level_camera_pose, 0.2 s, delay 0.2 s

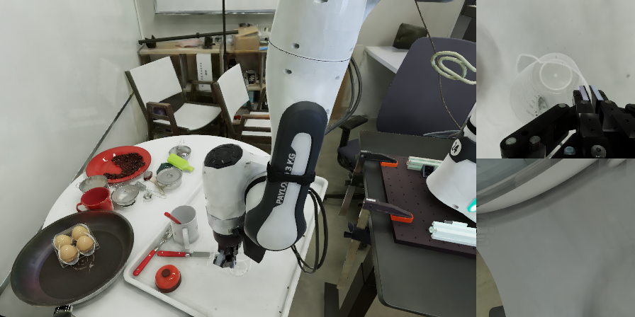R -17 626 408, 3 100 3, -43 4 -90, 4. Camera 731, 0 59 80, 100 0 0
R496656352503600503457504410004

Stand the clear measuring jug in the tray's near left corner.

R504654336504600504429506430000
